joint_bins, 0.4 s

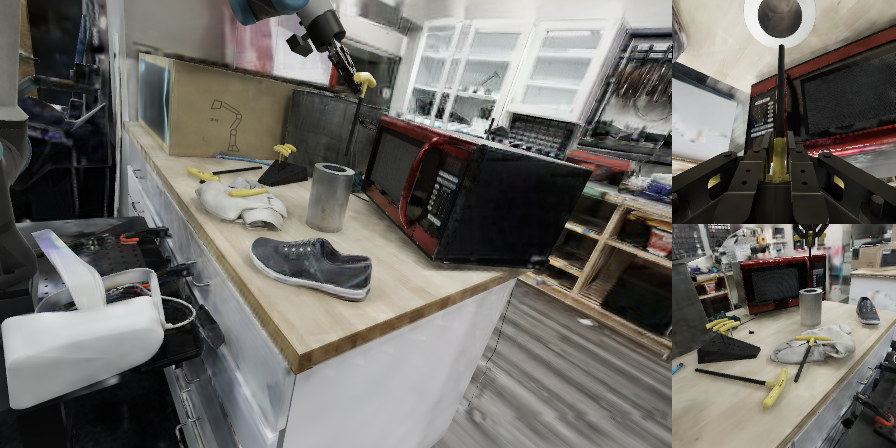R joints -186 -81 90 -132 -119 -143, 652 -57 343, 42 -53 -74, 79 61 0, 12. Camera 136 -660 325, 62 69 -37, 78 -60 19

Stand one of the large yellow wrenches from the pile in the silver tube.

129 134 141 109 128 129 1
